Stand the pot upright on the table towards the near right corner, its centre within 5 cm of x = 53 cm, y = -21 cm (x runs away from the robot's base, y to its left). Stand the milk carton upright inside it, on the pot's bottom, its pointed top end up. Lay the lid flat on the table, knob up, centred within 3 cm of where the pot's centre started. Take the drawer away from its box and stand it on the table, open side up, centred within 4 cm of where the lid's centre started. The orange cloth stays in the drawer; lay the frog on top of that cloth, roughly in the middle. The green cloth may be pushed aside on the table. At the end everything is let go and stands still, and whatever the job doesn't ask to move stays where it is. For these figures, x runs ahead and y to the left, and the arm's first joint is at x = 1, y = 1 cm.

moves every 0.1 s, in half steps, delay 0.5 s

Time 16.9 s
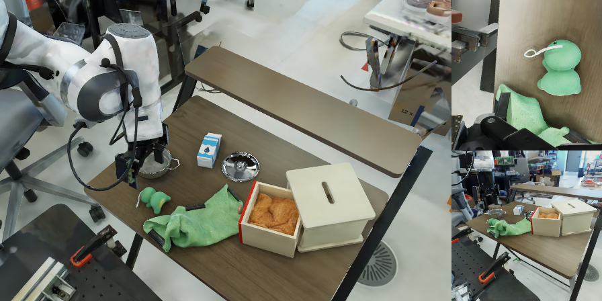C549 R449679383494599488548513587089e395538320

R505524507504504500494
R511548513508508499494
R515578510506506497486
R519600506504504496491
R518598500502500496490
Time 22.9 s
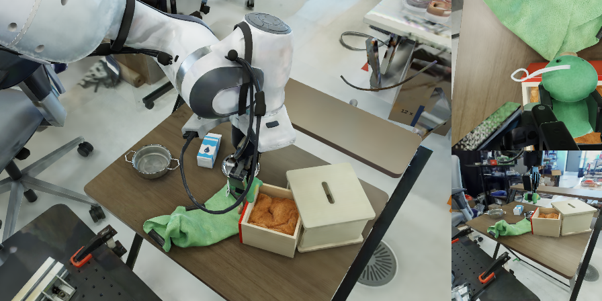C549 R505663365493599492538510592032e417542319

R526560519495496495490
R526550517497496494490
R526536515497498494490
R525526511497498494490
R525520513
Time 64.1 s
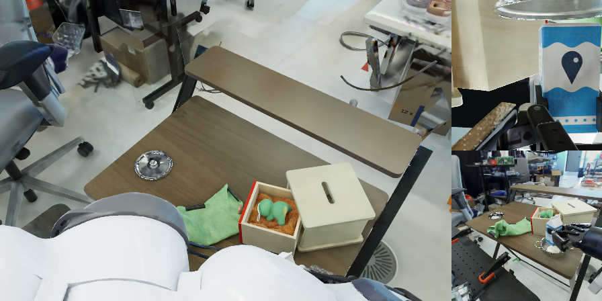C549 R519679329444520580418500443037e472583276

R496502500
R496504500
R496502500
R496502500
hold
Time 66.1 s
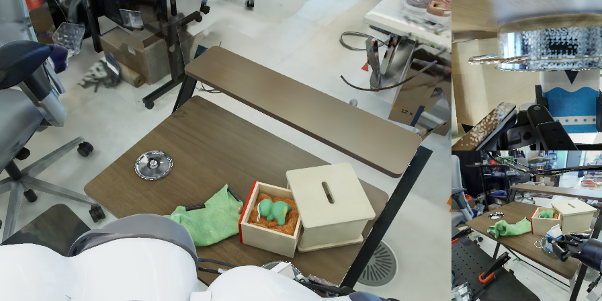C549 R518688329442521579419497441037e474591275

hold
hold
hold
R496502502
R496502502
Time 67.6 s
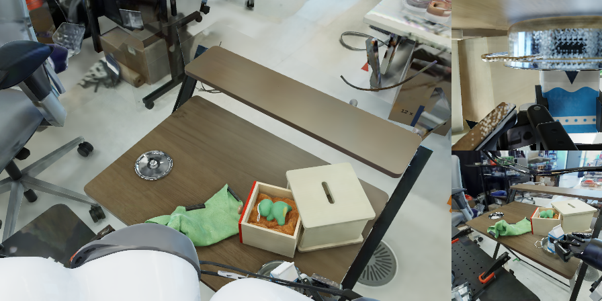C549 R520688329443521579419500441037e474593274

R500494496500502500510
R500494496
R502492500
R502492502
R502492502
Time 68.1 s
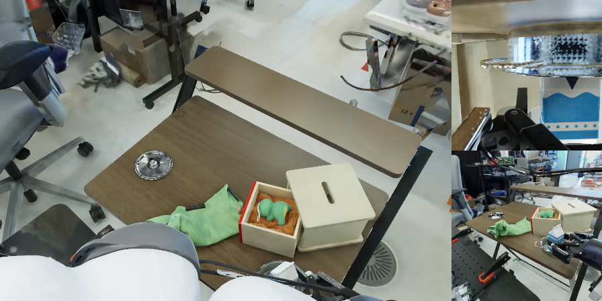C549 R520689330442521579419500441069e474593274

R502492502
R502492502
R500492502
R505470505
R511448505500504498500
R515404510494508497500
R515368514490512497500
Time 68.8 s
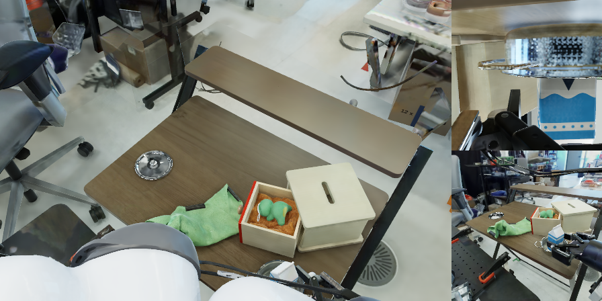C549 R520689329443521579419500441075e474592274

R509358529473524493500
R503362543455534489500
R485396559435544486500
R468426569423552485500
R455460573417558486500
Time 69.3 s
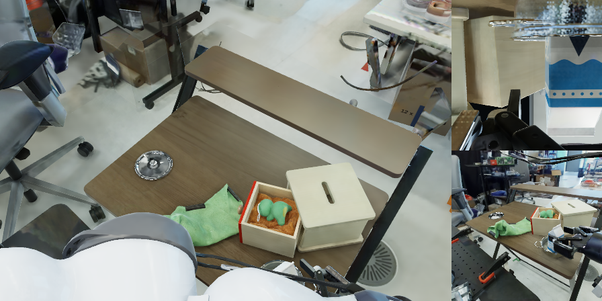C549 R522681330445522580418502443075e472585275

R447482572417562488500
R454492569424572497494
R464496566431580504494
R477498558442588511490
R490498551452588517495
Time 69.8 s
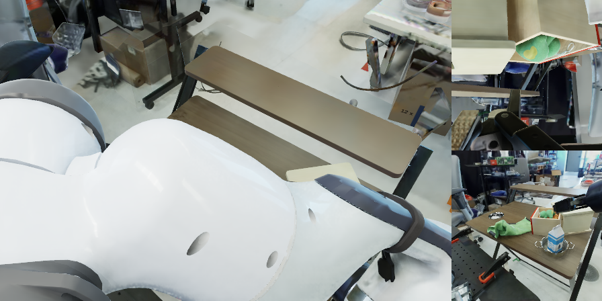C549 R527661341471558576406496467075e453551284

R500498534468568512500
R509498529474568515494
R516498516482554512494
R518498522482560514495
R518498522485550510500
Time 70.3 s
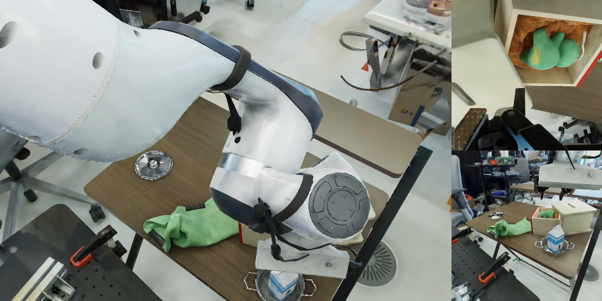C549 R520661355499585552401491514065e431534293

R516500532482562512494
R518502532487550509494
R519504541482566512494
R523508543482576516492
R528508539484564512494
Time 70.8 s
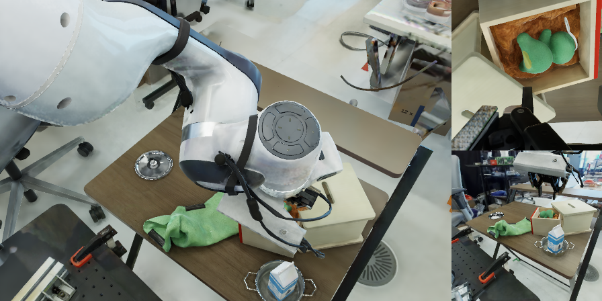C549 R518660360508592537415487551057e426533298

R527510547482572516495
R526514549482582520494
R528514554477594522493
R529518558475596521489
R529522562475596521494
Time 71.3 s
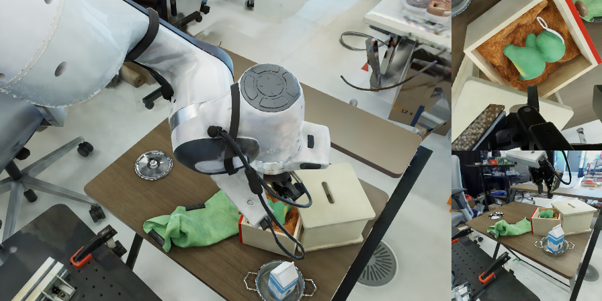C549 R517659363512596526442485580046e422534303

R532532556476586517490
R532538550476576515495
R530548540481552510500
R526552533485534506500
R523542529490520503500
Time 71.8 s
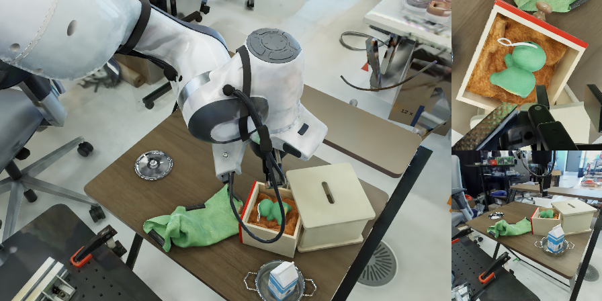C549 R515660371505599512500488599031e420539313

R519528524492512501500
R518516520494508501500
R516508520496506502500
R512506520496504502500
R512506520496504502500
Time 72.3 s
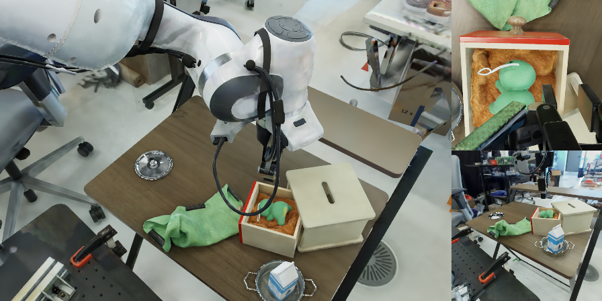C549 R517667375500600503531497595026e422547323

R514506520
R514504518
R513500514
R509496509
R504494504
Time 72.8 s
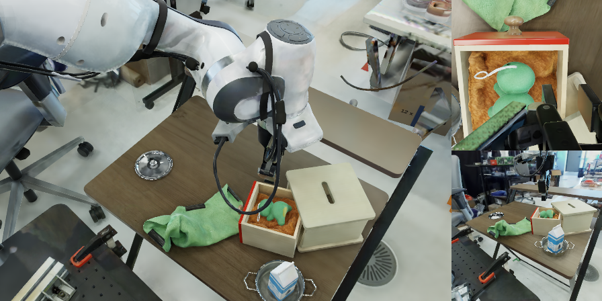C549 R517668376499600501534499594026e422550325

R500494502
R496496500
R494496499
R494498499
R494498499
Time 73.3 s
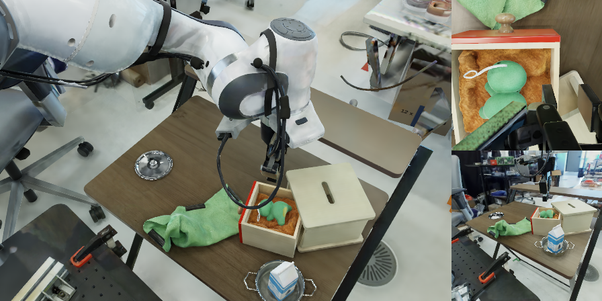C549 R520669378500600499535501594026e423553327

R494498499
R494498499
R494496499
R496496498
R496496498
R496498498
R494498497
R496500498
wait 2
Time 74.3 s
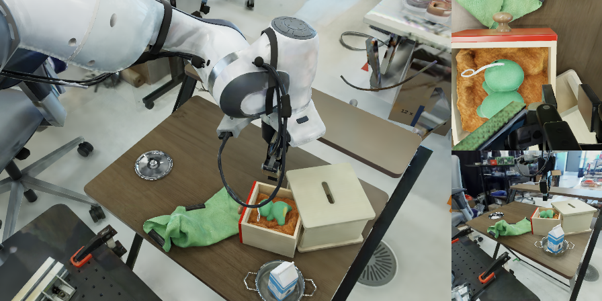C549 R520669378500600500535500594026e423553327

hold
hold
R505518507502502496500
R508536515507502495500
R507558513505502495500
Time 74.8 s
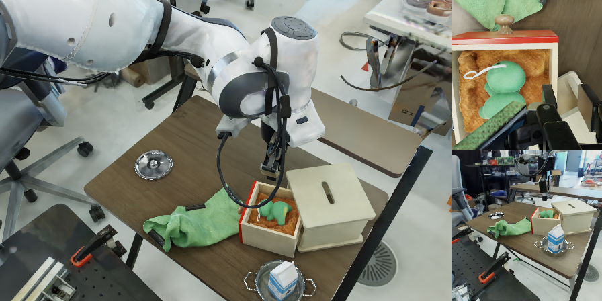C549 R519668378500600500535500594026e423552327

R507574509
R510576503
R512572499
R511562495496496498500
R507554491494494499500
R511538495496496500500
R514526500
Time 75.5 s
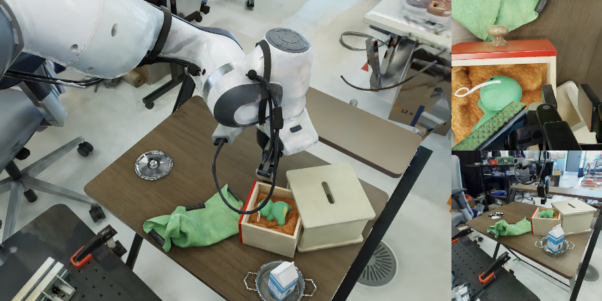C549 R517676379500600503536498593026e424554328

R516518502
R518514504
R518514504
R518512504
R515510506
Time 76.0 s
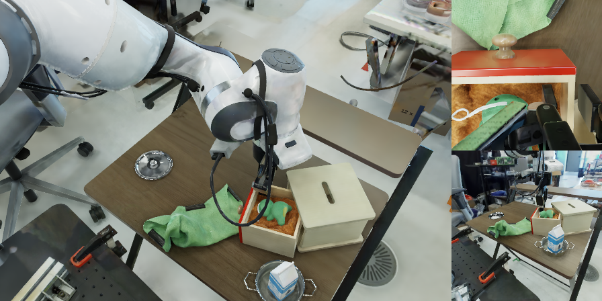C549 R516683378498600500535500594026e425557330

R511506505
R508502503
R504500500
hold
R500496498
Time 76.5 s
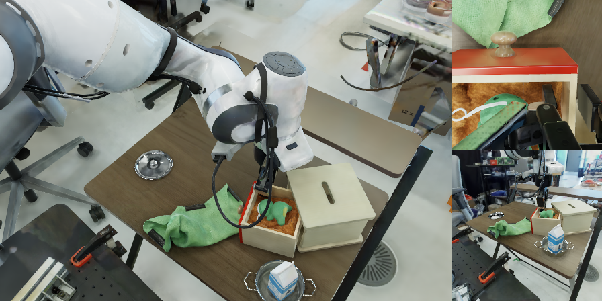C549 R517684378499600501535500594026e425558330

R500496498
hold
R496498498
R496498500
R496498500
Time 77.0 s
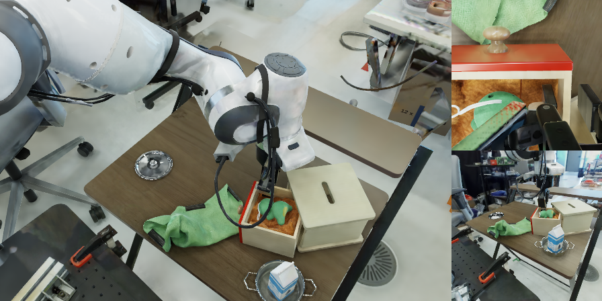C549 R518685378500600500534500594026e426560331

R496498500
R496498500
R496498500
R496498500
R496498500
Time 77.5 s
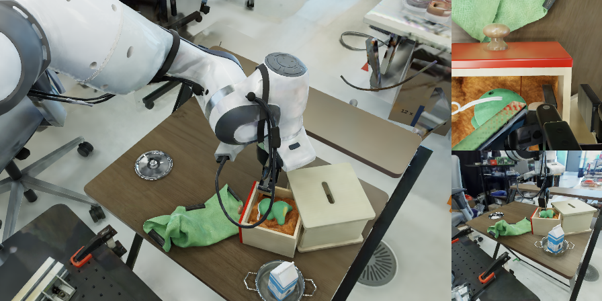C549 R518685378500600500534500594026e426560331

R496498500500500500475
R496498500500500500475
R496498500500500500477
R496498500500500500488
R496498498500500500494
R496498498500500500494
R498498498500500500494
R498498498
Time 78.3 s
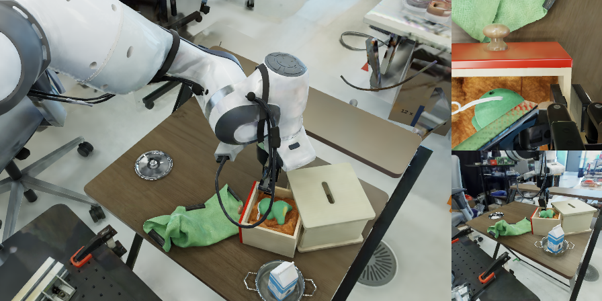C549 R518685378500600500534500594007e426560331

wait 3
R491496505500500498494
R482494512500498496494
R470494517
R459494521
R452496519
R448498514498502500494
R449486506498502502494
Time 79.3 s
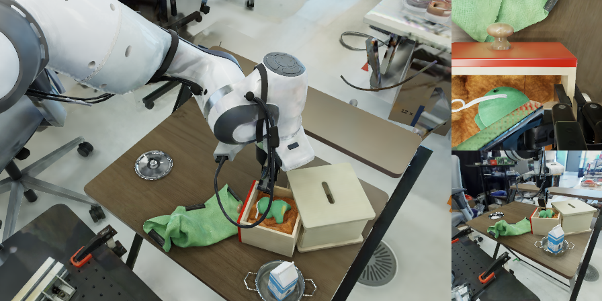C549 R517685378500600500534500594007e425559332

R451476502496504504494
R459452505498500504494
R465430510498496502494
R461430526498478502494
R453438537498460502494
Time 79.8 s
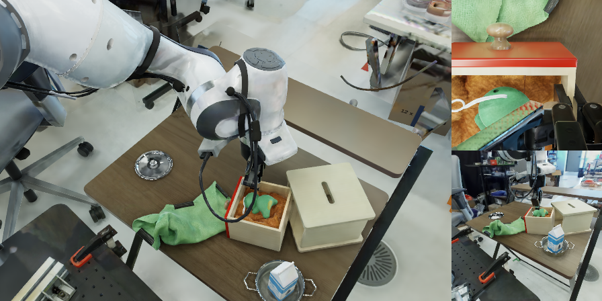C549 R508685382500600499531501595007e420557332

R449458544498446504494
R448476548498438504494
R454492551496432504494
R462500552494430503494
R473504557494428501494
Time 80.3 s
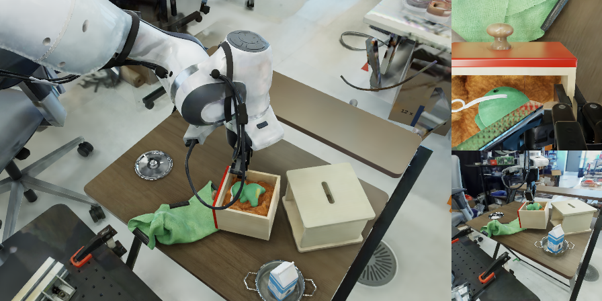C549 R501676386499600499522501597007e415552330

R485506563494428501494
R498512568494428501494
R510520572494430501494
R520530573492430501494
R526538573492430501494
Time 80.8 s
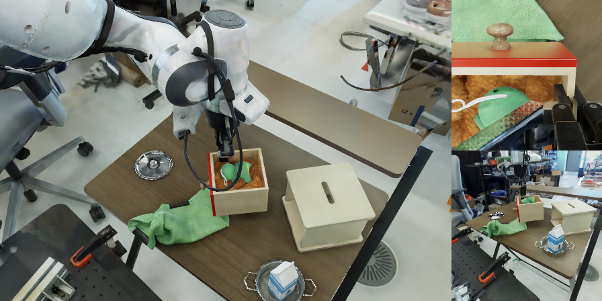C549 R490675395498600498481502598007e413550330

R529542566492440501494e548574536
R529544560494450499494
R529544542494466499494
R527544527496480500494
R524542517496490498494
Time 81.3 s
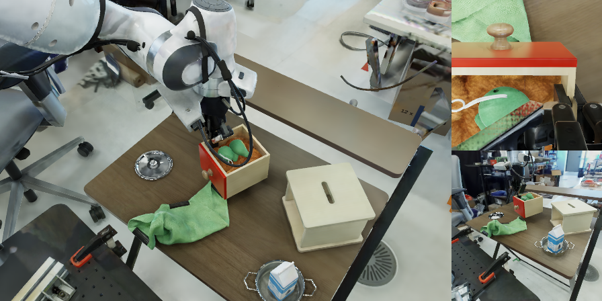C549 R486676407497600496440502580007e414555332

R523542513496494498494
R520530514
R522522517
R522514517
R522510515
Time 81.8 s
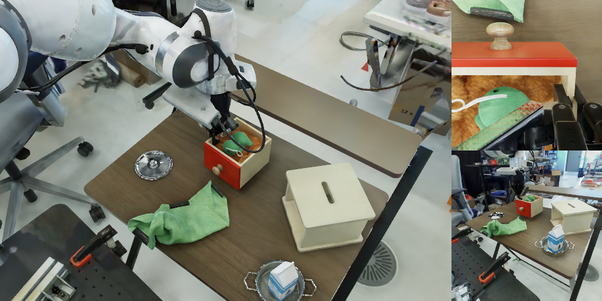C549 R487683412497600493424502565007e418562336

R522508515
R521510512
R519510512
R513508508
R507504507
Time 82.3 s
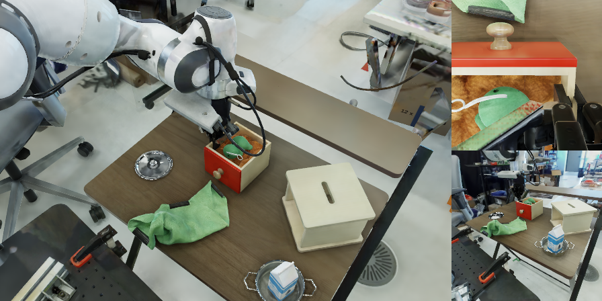C549 R487685412498600492424503565007e419564337

hold
hold
R494502497
R495502495
R495502495
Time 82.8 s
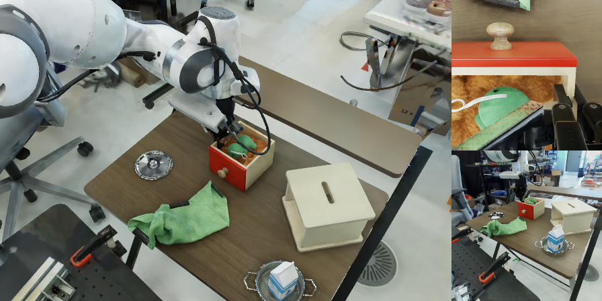C549 R490686414499600493423504564007e420566338

R495502495
R495502495
R495502495
R495502495
R495502495
R495502495500500502518
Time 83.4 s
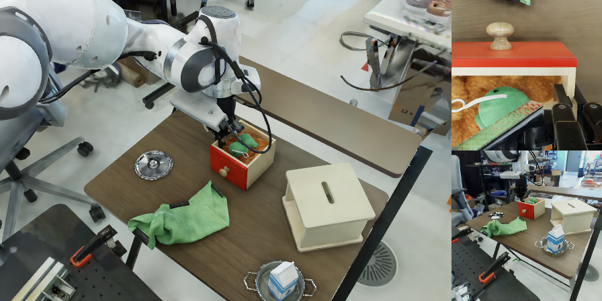C549 R490686415499600493423504564007e421567338

R495502495500500502518
R496502496500500502517
R500498500500500500507
R504496500
R504494502
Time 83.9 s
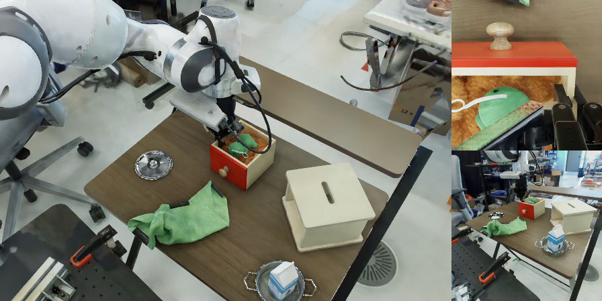C549 R490686414499600493423504564007e421567338

R504494502
R504494502
R504494502
R504494502
R504494502
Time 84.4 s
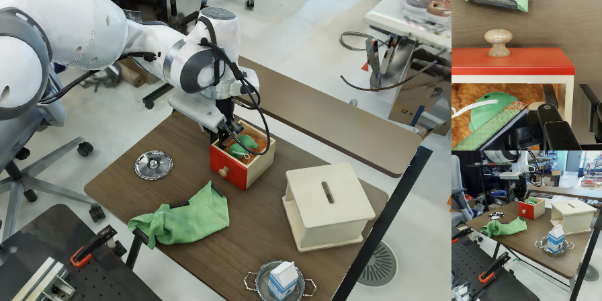C549 R489687414498600491423504564024e421567338

R501472494498498500500
R496450483494498501500
R489412477494496501500
R481382474
R471380470498498500500
R460390463
R458420467502502500500
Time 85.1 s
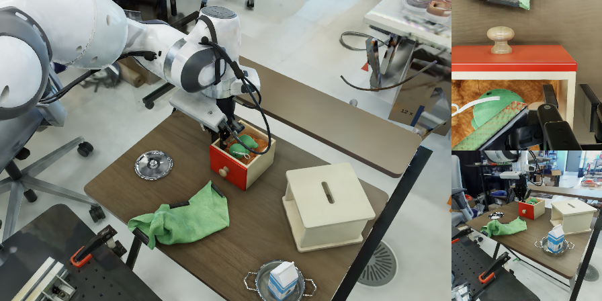C549 R490685413498600491423504564024e420565337

R459446473504504500500
R468472478
R478490481
R488500484
R491504489
